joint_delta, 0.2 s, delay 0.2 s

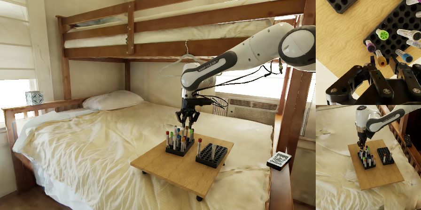R joints -19 39 10 -79 -7 118 20, 712 -146 295, 0 1 -100, 47 88 1, 34. Camera 194 599 617, 69 -69 -22, -70 -71 3

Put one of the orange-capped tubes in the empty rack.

R501497498497497500503499
